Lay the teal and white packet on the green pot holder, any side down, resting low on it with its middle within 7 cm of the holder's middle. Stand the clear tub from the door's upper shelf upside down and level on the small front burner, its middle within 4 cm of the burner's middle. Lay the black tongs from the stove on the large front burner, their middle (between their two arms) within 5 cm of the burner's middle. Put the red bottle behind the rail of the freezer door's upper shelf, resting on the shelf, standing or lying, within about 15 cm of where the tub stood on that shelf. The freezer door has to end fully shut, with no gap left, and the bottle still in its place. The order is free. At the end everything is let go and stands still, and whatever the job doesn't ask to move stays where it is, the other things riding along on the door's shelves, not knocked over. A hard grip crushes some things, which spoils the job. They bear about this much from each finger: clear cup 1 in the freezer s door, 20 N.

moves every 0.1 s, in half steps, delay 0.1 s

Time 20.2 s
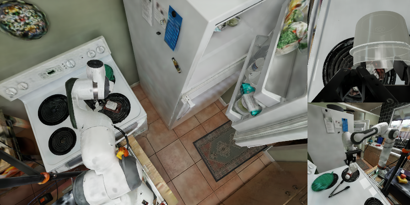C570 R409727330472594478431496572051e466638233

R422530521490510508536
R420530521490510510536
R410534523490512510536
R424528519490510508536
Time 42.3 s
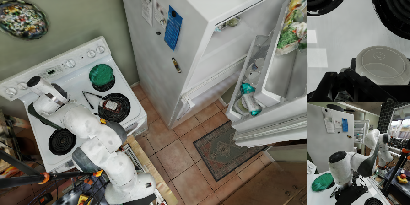C570 R358747327499600491447507585078e450654260

R477488426465482542490
R477486426465482542490
R475484426465482544490
R473484428465482544490
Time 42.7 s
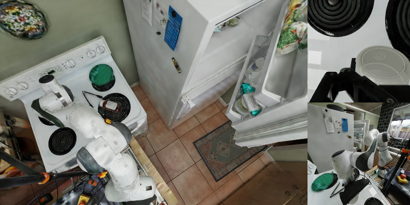C570 R354746316481594473439510578078e456652259

R473484430467484544490
R471482430467484544490
R469482432465484546490
R467482432465484546490
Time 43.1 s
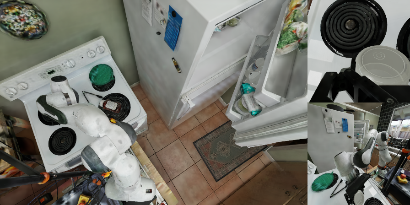C570 R351744305467583456431510571078e460652260

R465482434463484548490
R465482432461484548490
R463484430461484548490
R463488426459484547490
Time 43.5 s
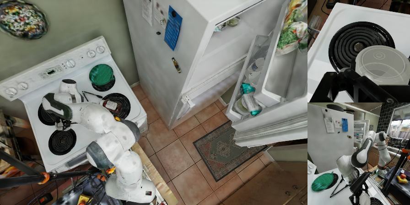C570 R347743294456568441424507564078e463654263

R461500425461486544490
R461510425461490542490
R465522434468494534490
R469526448474498528490
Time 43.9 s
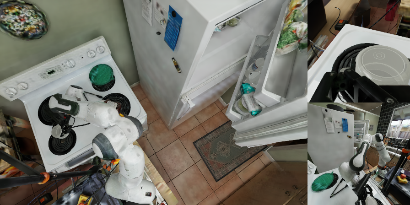C570 R344746282451549428419503558078e466659270

R470526464482500522490
R474512480488502518490
R474508488490504514490
R474506490492504512490
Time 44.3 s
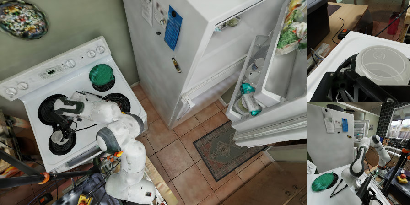C570 R342751275449539423417502556078e467665275

R474508490492504510490
R476508490494504510490
R476510492494504510490
R476508494494504510490
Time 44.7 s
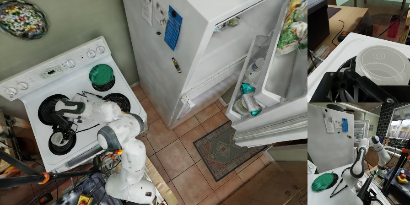C570 R341753273449537423417502556078e467667277

R476508494494504510490
R476508496494504508490
R478504500494504508490
R480502502496504508490
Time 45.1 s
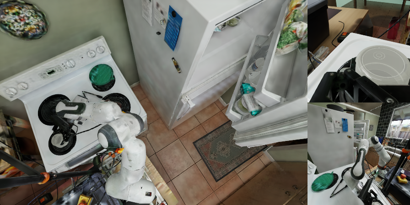C570 R341755271448535422417502556078e466668278

R480498506496504506490
R482498508496504506490
R482498508496504506490
R482498508496504506490
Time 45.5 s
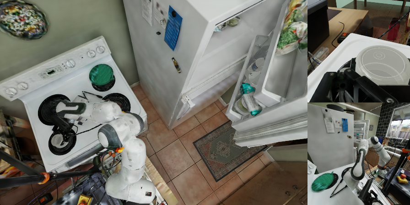C570 R340755271448534422417501556078e466669278

R484500508498504506490
R488500508
R492500508
R496498506
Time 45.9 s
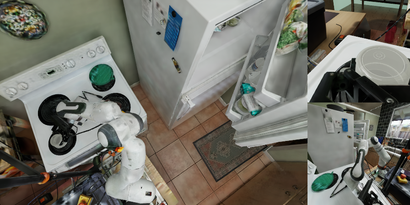C570 R338755271446532423418500558078e466669278

R498498504
hold
hold
hold
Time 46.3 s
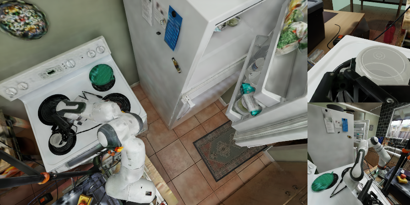C570 R338755272445532423418500558078e465669279

hold
R502500498500498498514
R502500498500498498510
R502500498500498498510
R504498500500498498505
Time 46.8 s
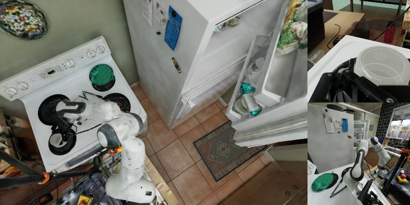C570 R338755272445532423418500558085e465669279

R504498500
R504500500
R504500500
R504502500
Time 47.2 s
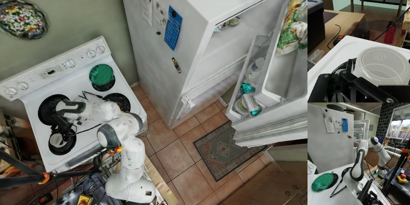C570 R338755272446532422418500557088e465670279

hold
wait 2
R516480518
R531458540
R545444561510498494500
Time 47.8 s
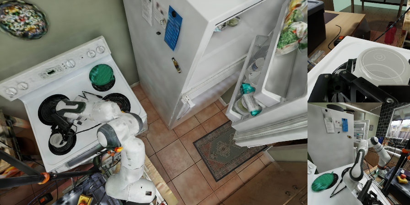C570 R338753273446531422418500557088e466668278

R557438575520496490500
R555450571534494484500
R547462561544492481500
R539474549548490477500
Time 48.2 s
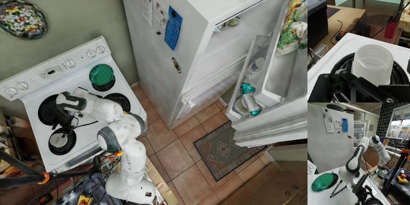C570 R344746283449540424417498555088e467664274

R535480542550488475500
R535484542552488475500
R535486546552488475500
R535488548552488475500
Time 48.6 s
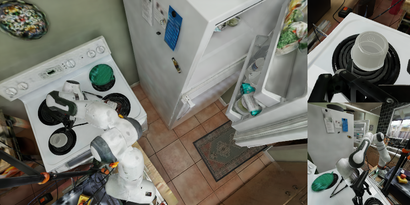C570 R349742290458563434413494549088e465656266

R537488550550488475500
R537488550550488477500
R537488550550488477500
R537488550548486479500
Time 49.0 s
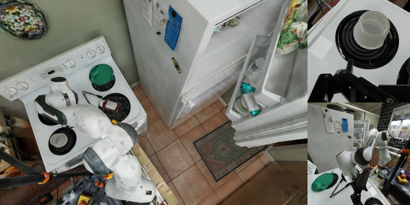C570 R354739299473584453409493541088e461649257

R537490552548484479500
R541490557548480479500
R543492559546478481500
R547494559542472481500
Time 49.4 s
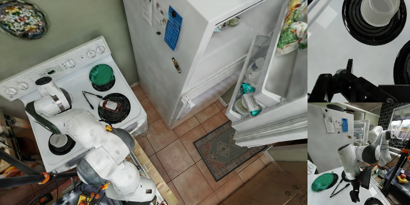C570 R358737305485594471406495533088e459646251

R551496559538466482500
R555498559532458484500
R559500557526452484500
R563504553516446484500
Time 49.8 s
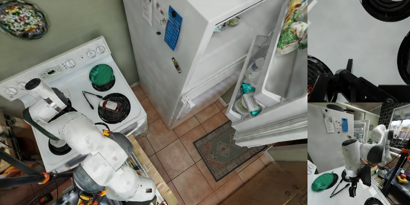C570 R367734316499600491401500516088e458644246

R565506549510442484500
R565508545502440486500
R565510543498440486500
R564512539492440488500
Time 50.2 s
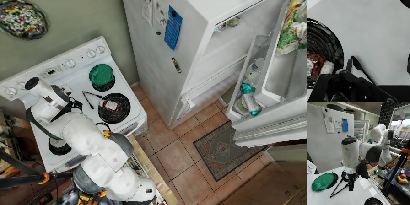C570 R376733323509600497401509491088e459644246

R562514537488440488500
R556518533482440490500
R552522533478440490500
R550524533474440492500
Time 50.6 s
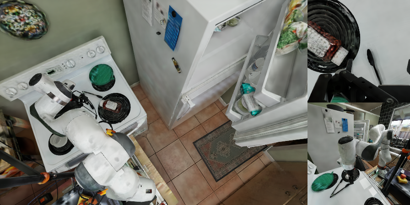C570 R386732327517599497406515469088e460644248

R548526533472440492500
R546526533470442494500
R546526533470442494500
R544526533470442494500
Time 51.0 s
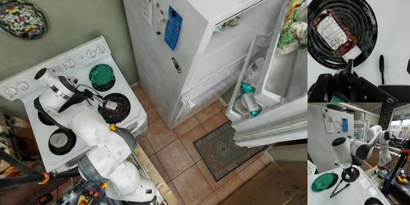C570 R396733332526596491420516442088e461647254

R544526533470442494500
R544526533470442494500
R544526533470442494500
R544526533470442494500
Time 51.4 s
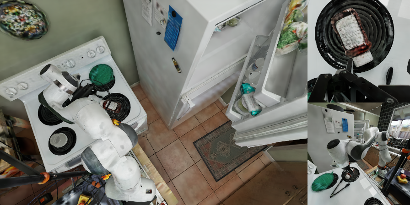C570 R403734335534593487436513424088e461650259

R544528531470442494500
R542542527472448496500
R538550522476454498500
R532554518480462498500
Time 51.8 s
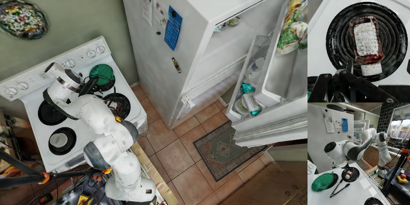C570 R412736340543589486458506409088e461653263

R522554510484472500500
R516552502488480502500
R510550498490484504500
R508548496492486504500
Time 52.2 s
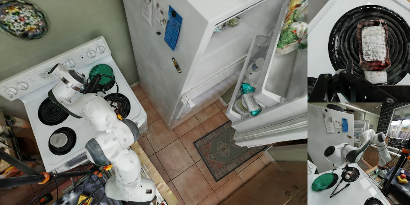C570 R415741341546587485465503407088e462655265

R506546498494488506500
R504546500496488506500
R502548502496488506500
R502546502496488506500
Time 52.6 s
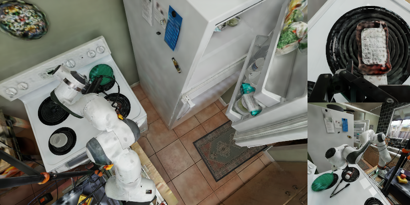C570 R417743340547587484465502406088e462655265

R500542502496488506500
R498536502496488508500
R496532502498488508500
R496530502498490508500
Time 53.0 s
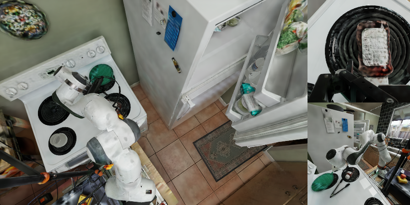C570 R417745340547587484465502406088e463655265

R496528502496490506500
R496526500496490506500
R496522500496490506500
R496516500498494504500
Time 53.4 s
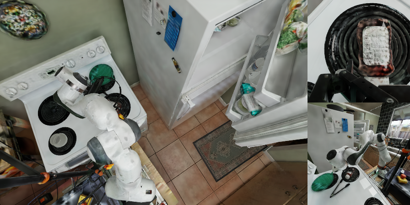C570 R417747340546588485468501405087e463655266

R498508500
R496502500
hold
hold
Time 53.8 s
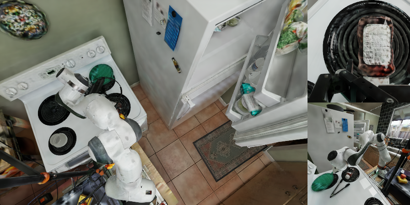C570 R417749340545588485470499405087e464656266

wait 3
R502522498
R502546496
R506562494
R508566494
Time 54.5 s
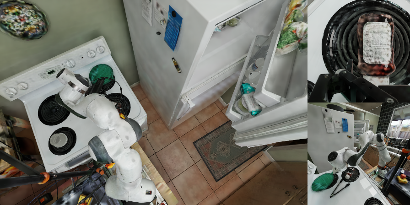C570 R417752340545588485471499404087e464656267

R510558494
R512548494
R510536496
R510528496
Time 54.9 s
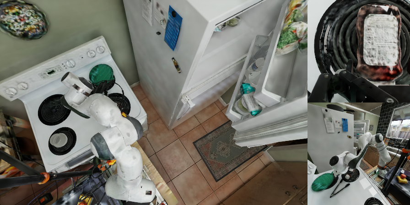C570 R418760340544588485471498404087e465658269

R508524496
R508522496
R508518498
R508518498
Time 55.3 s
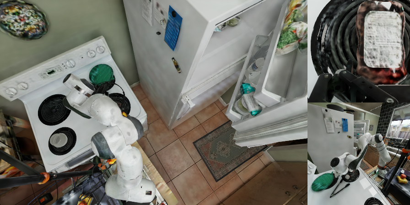C570 R418763339544588485471498404087e465659270

R508520498
R508516498
R506512498
R506506498
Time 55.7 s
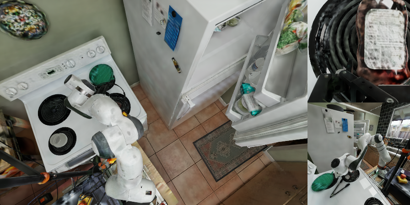C570 R418765339545588485471498404087e465659270

R506504498
R506504498
R506504498
R504502498504502498460
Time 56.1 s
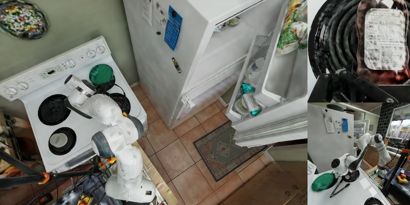C570 R419766339544588485470498404087e465659270

R504500500502500498460
R502496500502500498460
R502496500502500498460
R502496498502500498460
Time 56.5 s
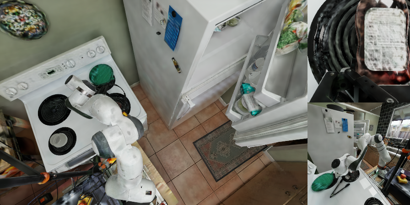C570 R419766339544588485470499405077e465659270

R502496498502498498460
R502496500
R502496500
hold
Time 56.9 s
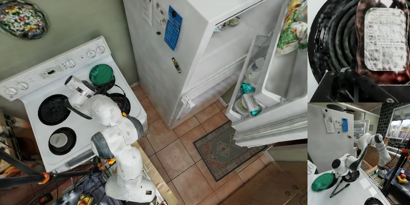C570 R419766339545588486470500405077e465659269

hold
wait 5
R500452500
R502404500
R518364494500512502490
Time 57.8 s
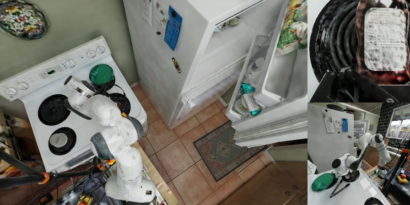C570 R420763340546588488471502404077e465656267

R534342484500522504490
R556352473502536508490
R574370467504544510490
R586390463506550512490
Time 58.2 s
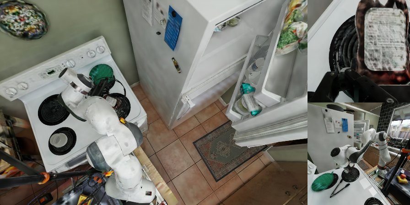C570 R426741340543589486458506409077e466649257

R591404459506554510490
R591412455508556508490
R587414453508558508490
R585414453510558508490
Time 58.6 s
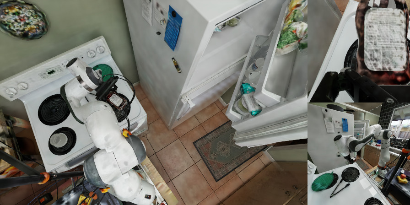C570 R438727338536591482439509421077e468643246

R585414453510558508490
R585414455510558508490
R583414455510558510490
R581416457510558510490
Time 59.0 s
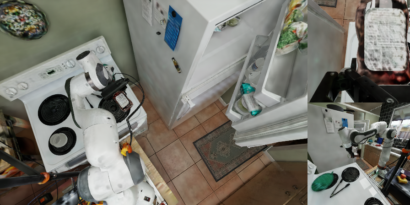C570 R454712334528594480418513445077e467638232

R579416459510558510490
R576418463510558510490
R572418465510556512490
R572416469510556512490
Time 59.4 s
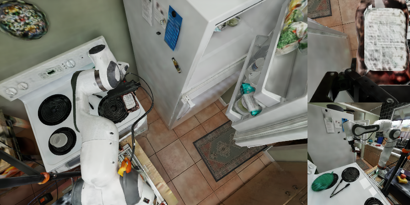C570 R467700329521596481407514467077e465636224

R572412473512556512490
R576406477514556512490
R578404479516554510490
R582400481518554508490
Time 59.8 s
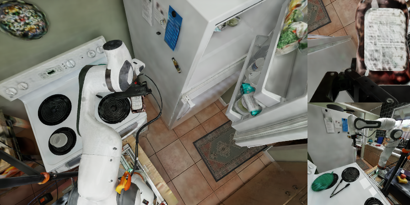C570 R483685325514598486401514498077e464636217

R584400483518552506490
R588398487520550502490
R592398489522548500490
R594398493524546496490
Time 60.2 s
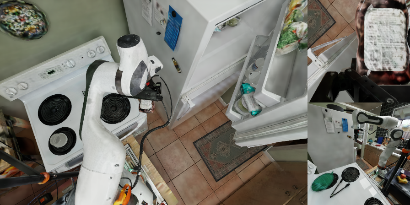C570 R499669321515599496404515524077e463636214

R600398493526544492490
R604396495526540486490
R612396499528538480490
R616398505528534474490
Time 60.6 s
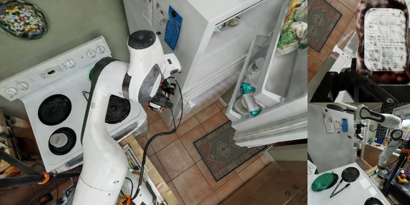C570 R512655319520598506411516543077e462636212

R618400508528532472490
R618404510528528468490
R618406512528526466490
R616410511528522464490
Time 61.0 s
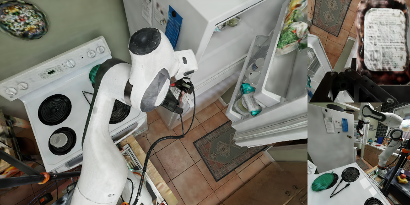C570 R531637317540590518423522561077e461636211

R614412511526520462490
R612416509527518460490
R612420509527518458490
R612424509527518458490
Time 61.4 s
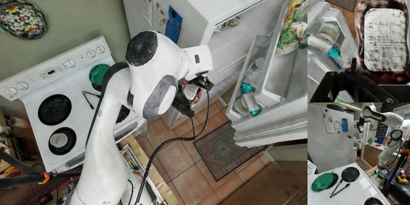C570 R546623317557578526433526570077e460636210

R610430507525518458490
R610432505525518458490
R612432505525518458490
R612430505525518458490
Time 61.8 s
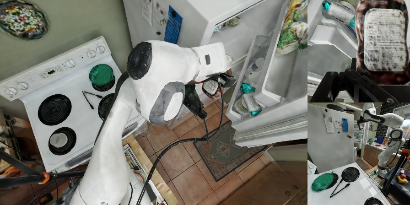C570 R561609317576558531446529579077e459636210

R614430507525516458490
R614430509525516458490
R618430512527516460490
R590458517518512474490
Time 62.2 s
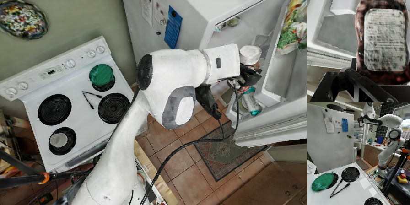C570 R576595315589534530460529587077e459636212

R560486521510506486490
R534500524504502496490
R520502524
R518504520
